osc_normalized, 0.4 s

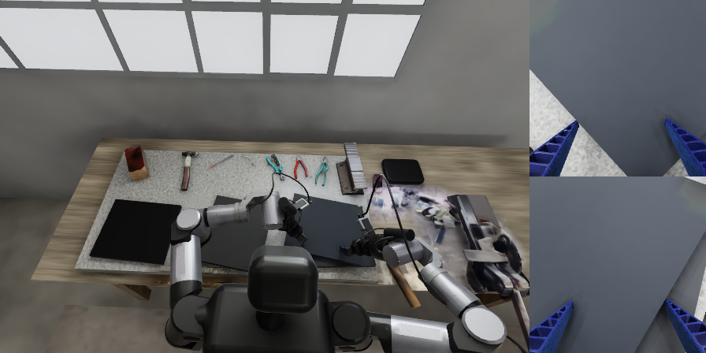R 335 -323 41, 47 33 -81, 41 -90 -13, 103. L 376 -96 44, 18 -40 -90, -76 -63 13, 103. Camera -105 4 1115, 57 3 -82, 4 -100 0

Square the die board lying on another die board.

[0.016, 0.019, 0.065, 0.014, -0.008, 0.004, -1.00, -0.002, -0.029, 0.072, -0.023, -0.003, -0.009, -1.00]
